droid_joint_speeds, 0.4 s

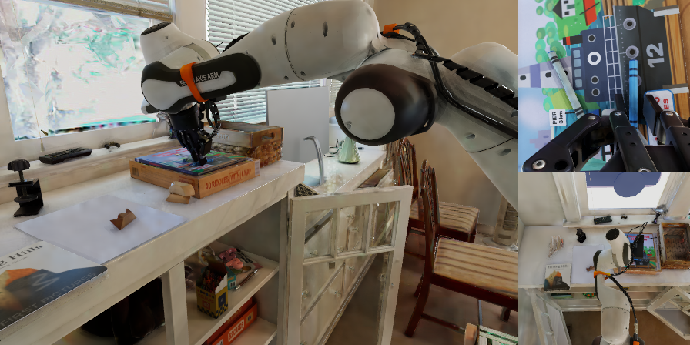R joints 16 42 -24 -57 -9 104 -82, 777 -77 78, 10 -42 -90, -98 10 -16, 24. Camera 146 558 303, 54 -79 -29, -82 -57 0

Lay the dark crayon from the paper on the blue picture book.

[0.00, 0.02, 0.00, 0.17, 0.00, -0.14, -0.01, 0.70]
